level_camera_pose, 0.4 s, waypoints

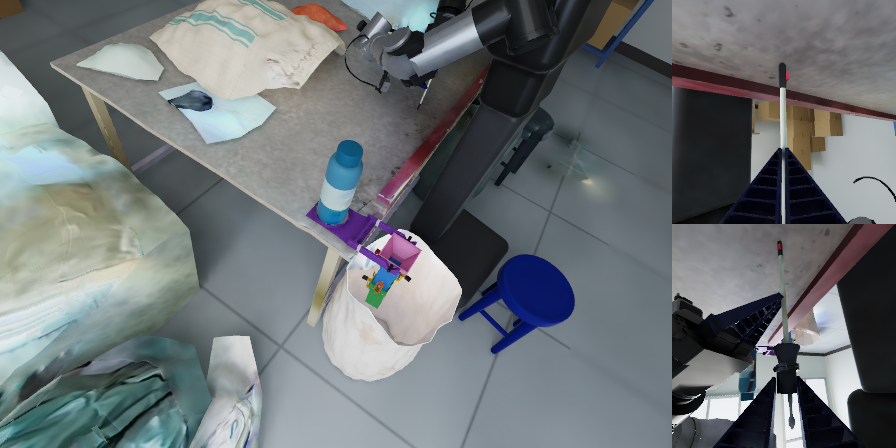R 458 654 1169, -14 68 -72, 98 -3 -22, 22. L 450 753 1165, 81 58 2, -3 0 100, 5. Camera 868, 14 81 57, 99 -17 0
R614664542486568428598497478022 L612688541581558502497500600005

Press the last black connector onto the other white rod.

R614668542485568428597497478000 L613690541581558503497500600000
